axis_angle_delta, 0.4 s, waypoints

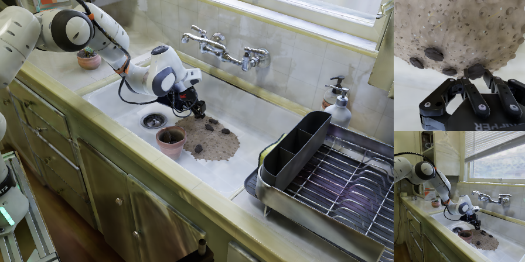R 762 143 35, 40 -12 -91, -18 96 -21, 31. Camera 91 -843 918, 43 64 -63, 83 -56 0

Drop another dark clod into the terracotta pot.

position: -11.8 -6.4 10.8; rotation: -0.48 0.84 -0.24 0.4; gripper: 0.0
